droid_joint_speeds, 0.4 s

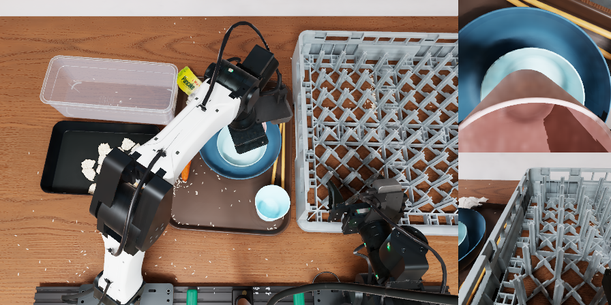R joints 4 0 8 -25 -5 1, 221 -224 169, 95 13 -30, 13 -99 -4, 98. L joints -35 118 102 -65 6 37, 351 -11 132, 8 -16 -98, -95 -30 -3, 74. Camera 16 29 913, 34 0 -94, 0 -100 0

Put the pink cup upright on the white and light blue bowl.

[0.00, 0.00, 0.00, 0.00, 0.00, 0.00, 0.00, 0.00, 0.05, -0.14, 0.18, -0.01, 0.00, 0.65]
